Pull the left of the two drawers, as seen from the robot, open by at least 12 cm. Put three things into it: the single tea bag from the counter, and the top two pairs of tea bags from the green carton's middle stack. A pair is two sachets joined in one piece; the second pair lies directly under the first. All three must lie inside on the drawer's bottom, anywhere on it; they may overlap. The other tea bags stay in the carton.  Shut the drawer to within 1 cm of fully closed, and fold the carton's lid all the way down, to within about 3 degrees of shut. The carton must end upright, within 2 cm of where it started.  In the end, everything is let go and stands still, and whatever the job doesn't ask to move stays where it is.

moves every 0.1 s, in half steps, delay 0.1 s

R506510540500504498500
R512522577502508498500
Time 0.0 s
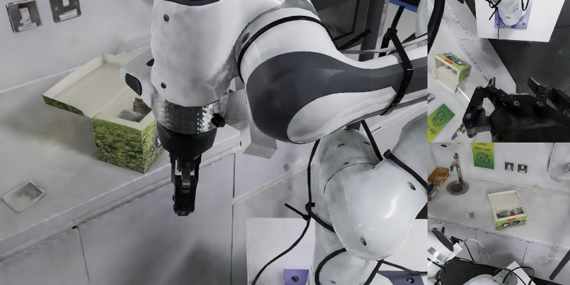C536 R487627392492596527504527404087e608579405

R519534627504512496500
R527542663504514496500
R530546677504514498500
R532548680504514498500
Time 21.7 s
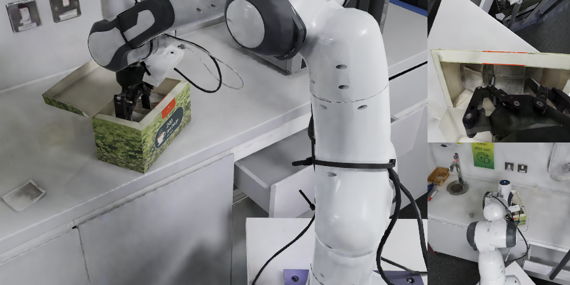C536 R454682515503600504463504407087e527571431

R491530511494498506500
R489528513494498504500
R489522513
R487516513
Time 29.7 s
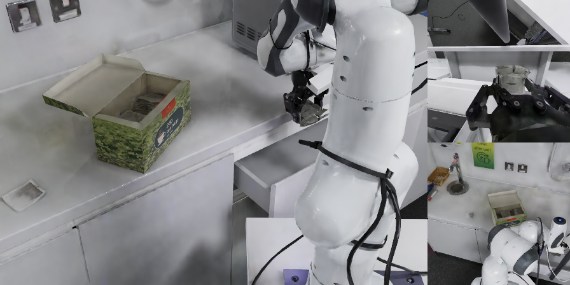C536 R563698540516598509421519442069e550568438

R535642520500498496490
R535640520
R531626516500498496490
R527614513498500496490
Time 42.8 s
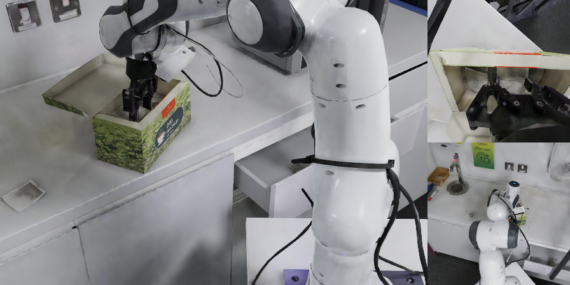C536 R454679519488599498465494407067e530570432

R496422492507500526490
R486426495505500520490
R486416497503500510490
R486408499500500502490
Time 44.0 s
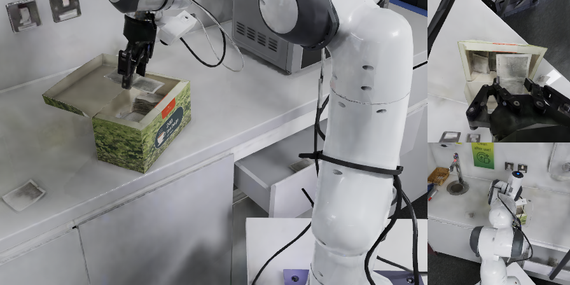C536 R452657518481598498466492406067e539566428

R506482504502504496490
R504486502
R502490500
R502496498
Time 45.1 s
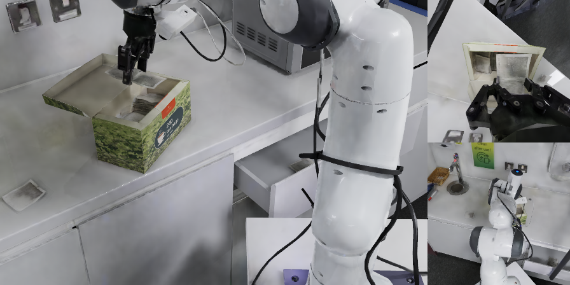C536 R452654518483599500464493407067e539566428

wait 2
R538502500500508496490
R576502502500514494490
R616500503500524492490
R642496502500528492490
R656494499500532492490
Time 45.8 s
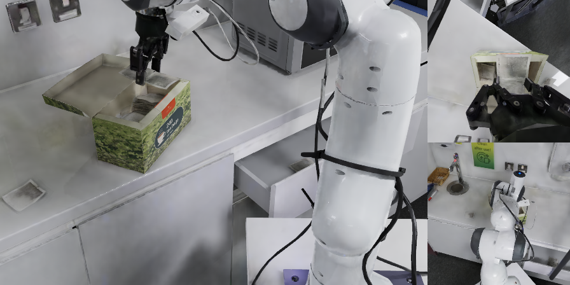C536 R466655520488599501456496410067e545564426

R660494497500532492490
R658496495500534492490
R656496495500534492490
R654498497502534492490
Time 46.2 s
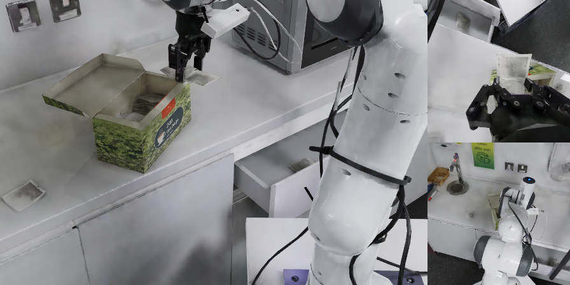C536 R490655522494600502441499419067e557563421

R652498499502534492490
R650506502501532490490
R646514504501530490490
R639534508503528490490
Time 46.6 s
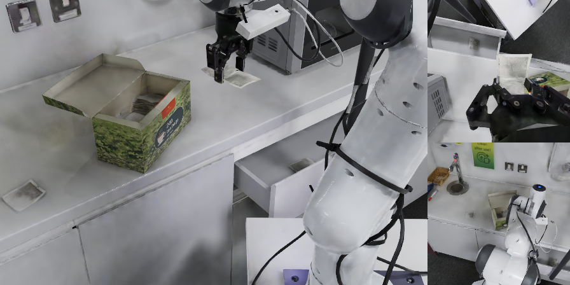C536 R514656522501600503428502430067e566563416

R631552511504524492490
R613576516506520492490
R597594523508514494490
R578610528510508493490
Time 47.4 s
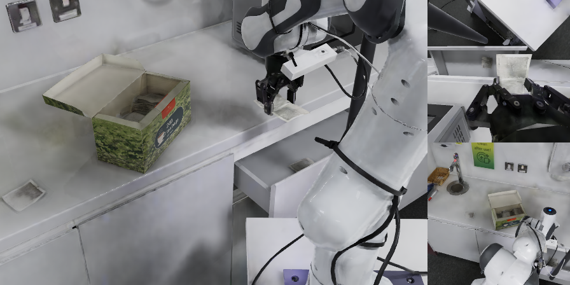C536 R542683524508600505420509441067e565563420

R549632545506498494490
R541630546
R539632548
R539632550
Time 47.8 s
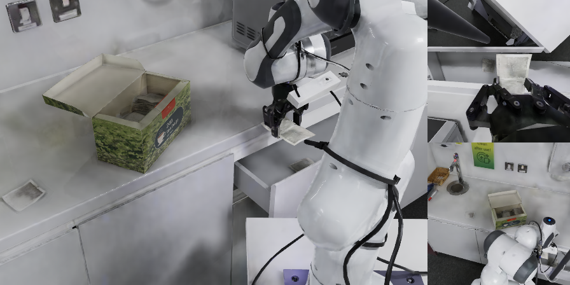C536 R547701527509599506420510441067e554565431

R541634550
R537632550
R533628552504498498490
R525616553506498500490
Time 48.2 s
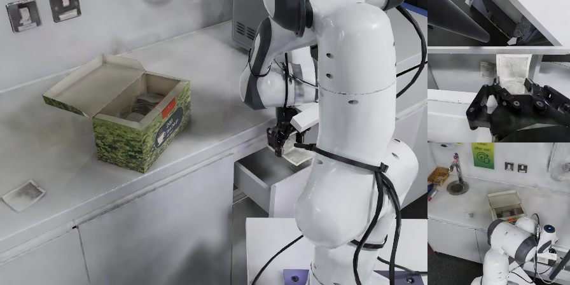C536 R550718529509599506420511441067e543571445

R517606551508498502490
R511594547510498503490
R507588546510498505490
R504582542512498505490
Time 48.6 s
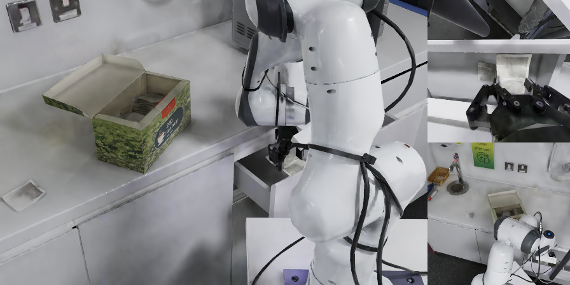C536 R551731532508599509420512441067e539579456

R504580542512498507490
R506562534508498506490
R508544530506500504490
R507526526
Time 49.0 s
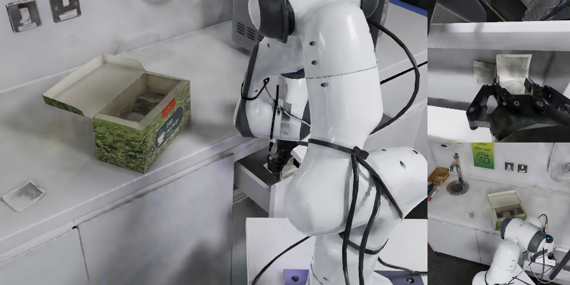C536 R551740534505599512421512440067e541584463

R505516524
R503512520
R505512520
R507514516
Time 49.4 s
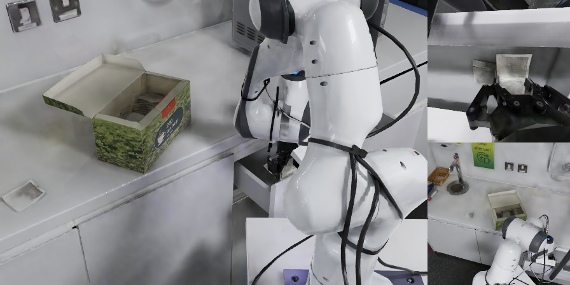C536 R551740536505599514421512440067e541585465

R507512512
R504508506
R500504502
hold
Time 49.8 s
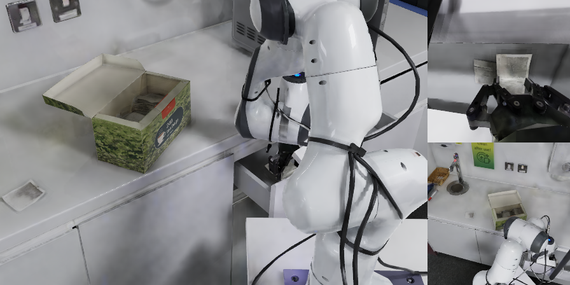C536 R552742538505599514421512441067e542587467

R498496498
R500496498
R500496498
R500496498
R500496498
R500496498
R500496498
R500496498
R500496498500500500520
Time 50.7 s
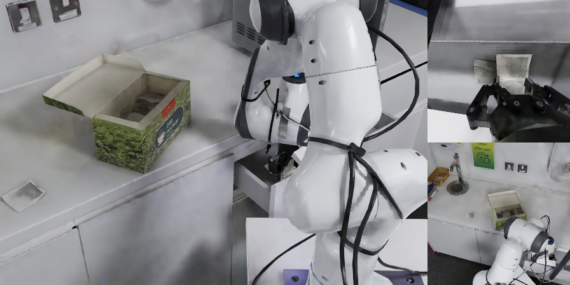C536 R552742538505599514421512441067e541587467

R500496498500500500520
R500494498500500500520
R500494498500500500514
R503468490496500496506
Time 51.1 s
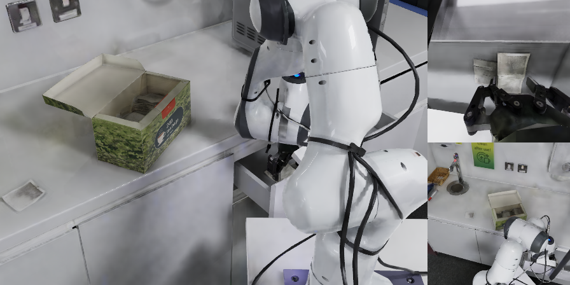C536 R552742538505599515421512441087e541586466

R507442484492500494500
R502402470487502491500
R494370460483502491500
R477346449486504495500
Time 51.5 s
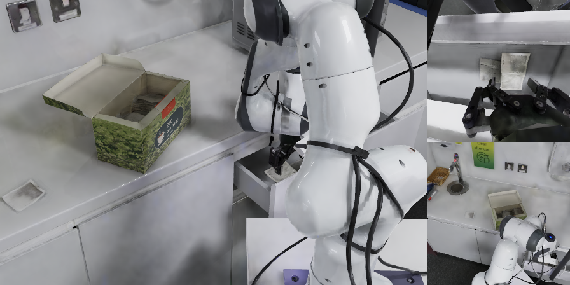C536 R554732538509599512422514439087e539581458

R465334440490504499500
R458332432494504500500
R456334428496504502500
R450336429
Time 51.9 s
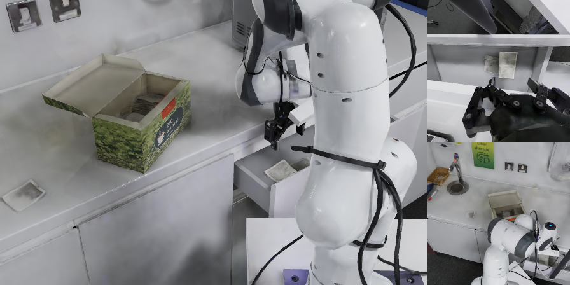C536 R548707534512599509422515439087e545569440

R446336431498502504500
R438336437500498504500
R435338442504496502500
R425344442508494500500
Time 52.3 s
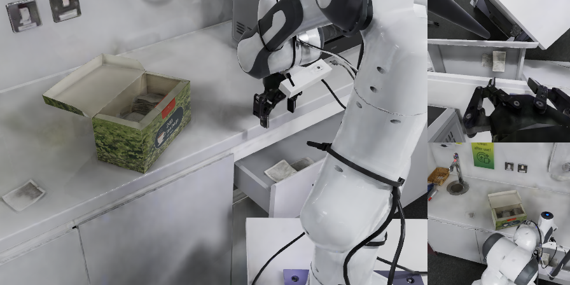C536 R537684526508599508423511437087e564563422

R419348442510492495500
R406364439515490489500
R396378438521488483500
R384404432529486476500
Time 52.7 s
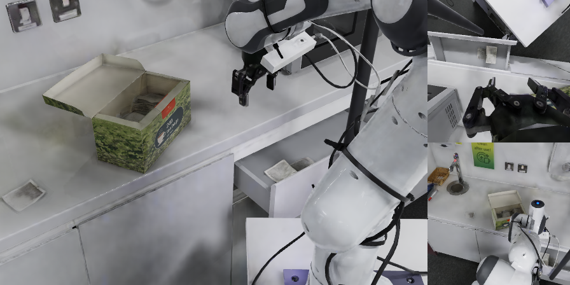C536 R520663516506599514429514432087e575564409

R376424429534484472500
R370444425538482468500
R365458421540482468500
R364466426542482468500
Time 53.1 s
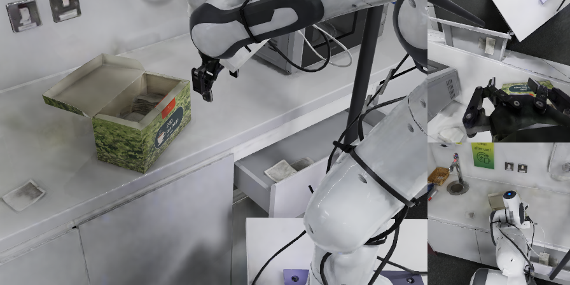C536 R498653502514594531440533427087e576564404

R362470432542482468500
R355476450540484470500
R344478467540486470500
R333486487536488472500
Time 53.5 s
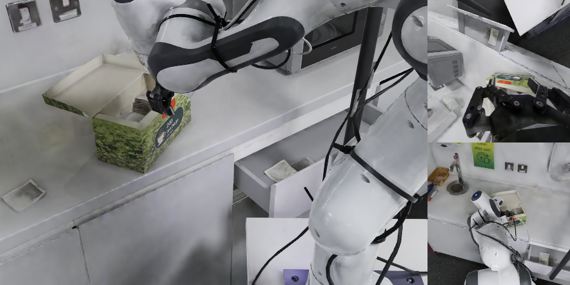C536 R477649488520584550455553428087e567563405

R324496502535490474500
R319508518531492478500
R317514528529494480500
R316520534527494482500
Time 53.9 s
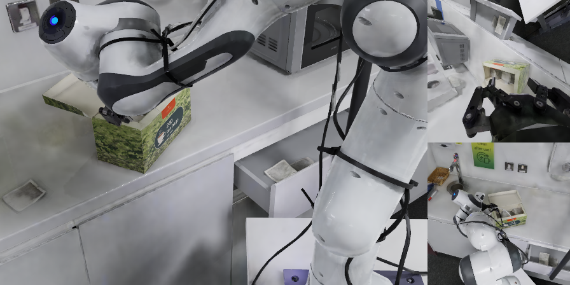C536 R453648485522575563468566433087e549563411

R316522536527494482500
R314522535527494484500
R314524533527496484500
R325522530525496487500
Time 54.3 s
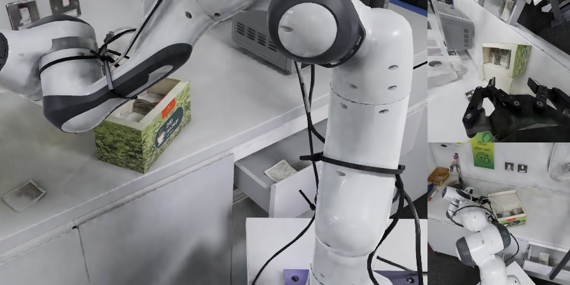C536 R429651487523566571478575437087e527569418

R339520529525498489500
R387514526520502493500
R429508526514504495500
R461500524512504497500
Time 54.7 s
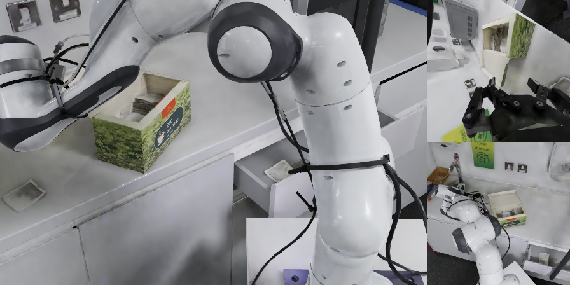C536 R412655487523561576483579442087e511577421

R479492523510504497500
R487490519510502497500
R491492517510502497500
R491498513508502498500
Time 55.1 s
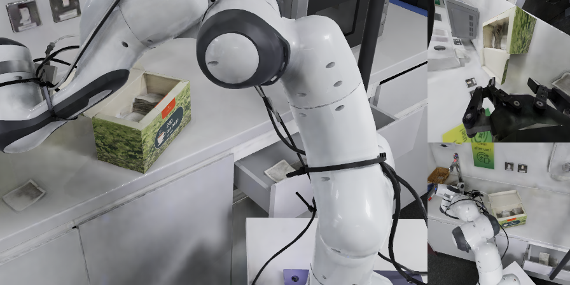C536 R410653489524559577482581444087e508580422

R492504508
R494504504
R498502502
hold
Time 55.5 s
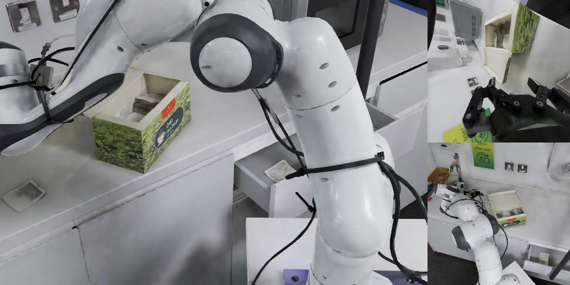C536 R409654490525557578483582445087e506581422

hold
R502498498
R504498498
R504500498
R504500500
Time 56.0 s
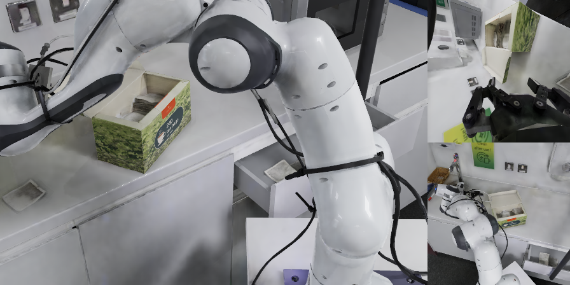C536 R409654490525557578483582446087e506581422

R504500500
R504500500
R504500500
R504498500500500500460
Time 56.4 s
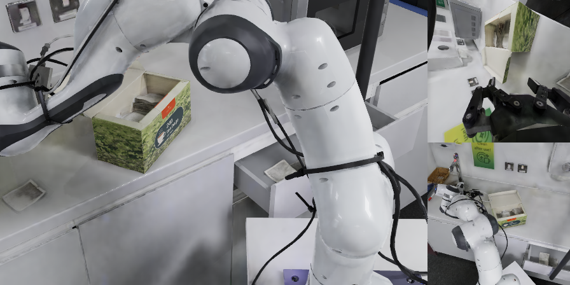C536 R409654490525557578482582446087e506581422

R504498500500500500460
R501528510500500500460
R497558520500500500460
R492594531500498500460
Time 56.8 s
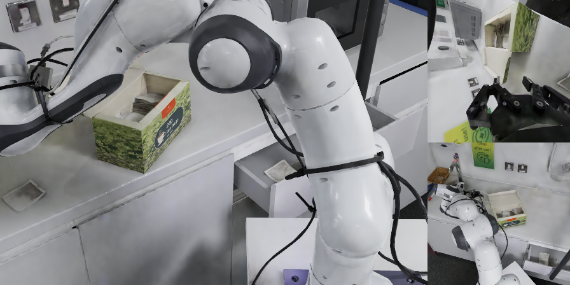C536 R410655491526557578482582446056e505582423

R482622541498498500460
R485620555498496500460
R488606567498496502462
R496570578498496502471
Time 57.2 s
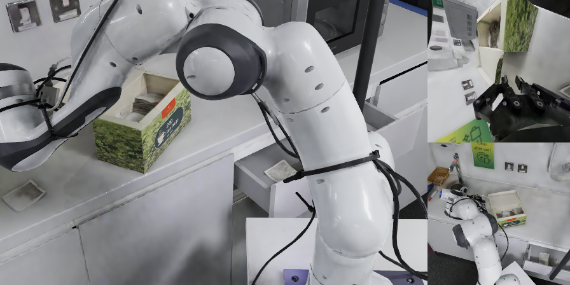C536 R410671497527556578483583446020e502586426

R505538582498496504480
R504500564498496504489
R498476544
R493460520496494502500
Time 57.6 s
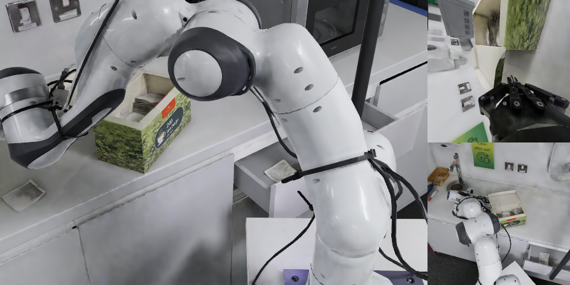C536 R412674508527556578482583447000e501588429

R488450507496494500500
R492436500496494500500
R498426498496494498500
R514418491496496498500
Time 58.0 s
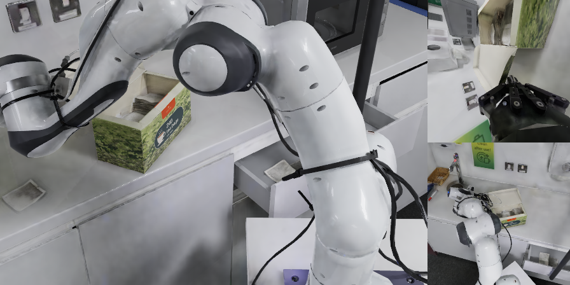C536 R411666509525556579481583448000e504585428

R527412484494498496500
R547418475494498496500
R564428466492498496500
R582446457492498496500
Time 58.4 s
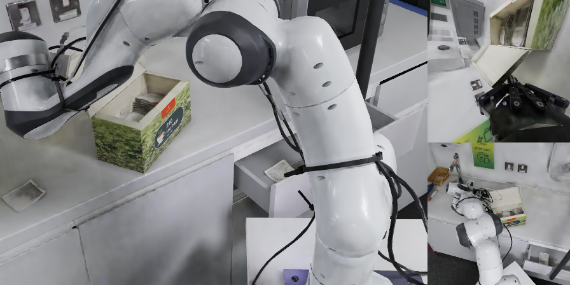C536 R414652508525554580481584449000e509580426

R593458451492498496500
R603476446492498494500
R609490444492498496500
R609510444492498496500
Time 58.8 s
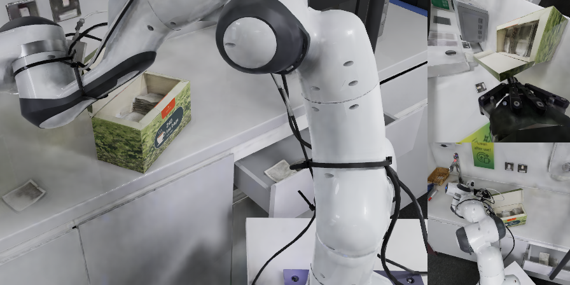C536 R426646504526554580482584449000e520572422

R607524444492498498500
R599544446492498502500
R589558449492498504500
R574564458492498504500
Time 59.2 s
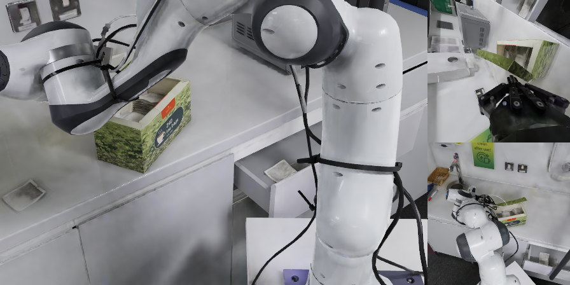C536 R440649498527554580484584448000e529567418

R560564465492496504500
R541556474494496504500
R527546480494496504500
R517538487496496504500
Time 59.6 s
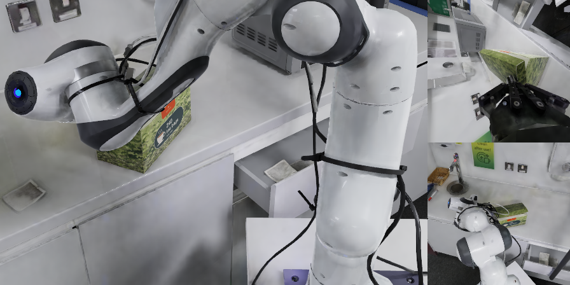C536 R449657494528555579484583447000e534566417

R512532491496496504500
R510530495498496504500
R510530497498496506500
R510530497498496506500
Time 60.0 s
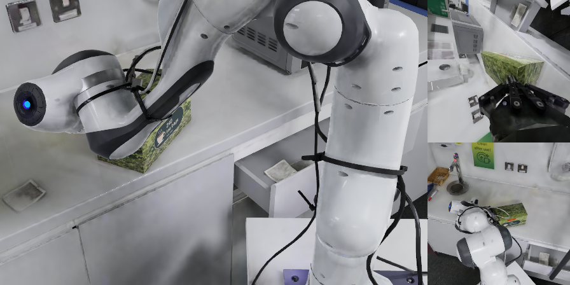C536 R451662493528556578483583447000e534565417

R510532499498494504500
R506522500498494504500
R500514502498494504500
R498512500496496504500
